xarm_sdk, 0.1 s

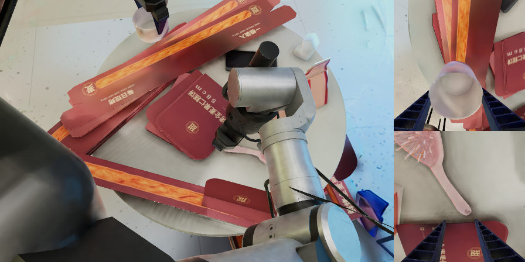R 378 -118 21, -2 13 -99, -100 8 3, 52. L 484 179 159, 6 -2 -100, -33 -94 0, 77. Camera 70 -250 765, 35 25 -90, 57 -82 0
right.set_servo_cartesian([378.2, -118.0, 21.3, 178.3, 7.1, -94.7])
right.set_gripper_position(424)
left.set_servo_cartesian([483.7, 179.0, 159.5, 180.0, -3.5, -19.4])
left.set_gripper_position(634)

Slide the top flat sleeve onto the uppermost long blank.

right.set_servo_cartesian([378.1, -118.0, 21.5, 178.3, 7.1, -94.7])
right.set_gripper_position(428)
left.set_servo_cartesian([489.6, 181.3, 164.3, 179.7, -3.9, -19.0])
left.set_gripper_position(619)
